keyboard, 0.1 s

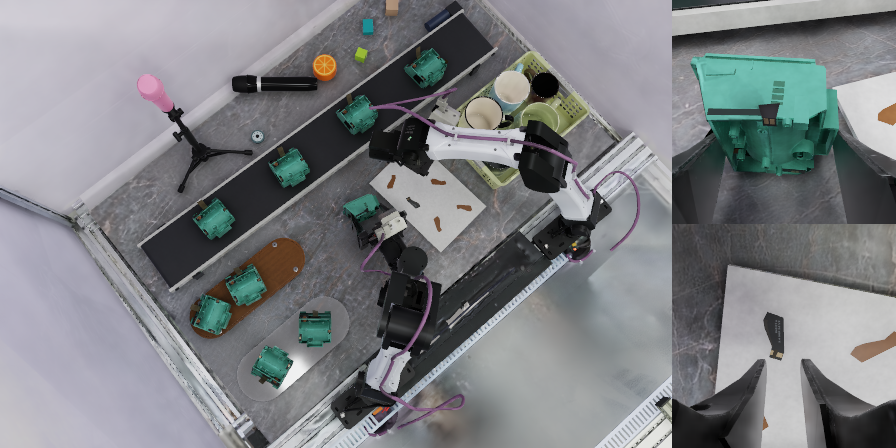R 192 1348 421, 27 88 39, 82 0 -57, 22. L 73 1352 288, -48 13 87, 87 1 48, 65. Camera 1402, 0 98 19, 100 0 0

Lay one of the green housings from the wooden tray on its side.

R> f4 x1 L> z18
